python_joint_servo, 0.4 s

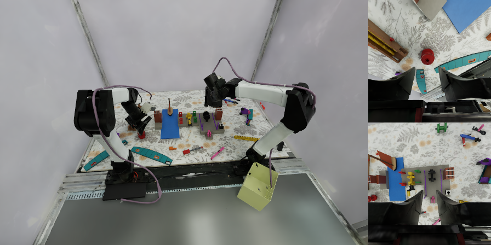R joints 39 77 62 -33 28 34, 305 -130 186, 76 1 -65, -6 -99 -9, 37. L joints -5 83 55 -51 10 42, 252 281 77, 17 -19 -97, -74 -67 0, 70. Camera -381 67 707, 73 -6 -69, -8 -100 0
right.servo_j([0.682, 1.343, 1.084, -0.582, 0.494, 0.597])
right.gripper.move(0.037)
left.servo_j([-0.080, 1.448, 0.955, -0.893, 0.173, 0.741])
left.gripper.move(0.070)

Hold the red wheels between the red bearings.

left.servo_j([-0.106, 1.523, 0.880, -0.747, 0.170, 0.714])
left.gripper.move(0.071)
